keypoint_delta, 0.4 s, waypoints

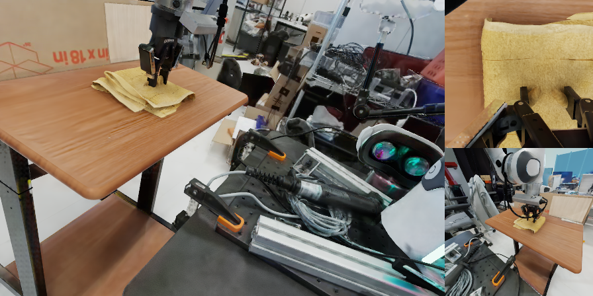R -91 243 616, 0 100 -1, -41 -1 -91, 42. Camera 272, 15 52 84, 96 -28 0

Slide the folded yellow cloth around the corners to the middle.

R498500503483499460516500534
